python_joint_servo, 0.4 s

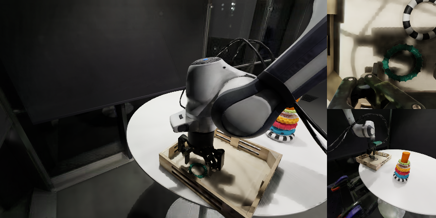R joints 14 38 13 -109 -13 142 -75, 551 286 24, -3 -1 -100, -93 -37 3, 82. Camera 283 556 444, 77 -42 -47, -50 -87 -4
arm.servo_j([0.247, 0.662, 0.231, -1.896, -0.233, 2.486, -1.307])
arm.gripper.move(0.082)

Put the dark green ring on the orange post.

arm.servo_j([0.257, 0.673, 0.219, -1.913, -0.255, 2.547, -1.287])
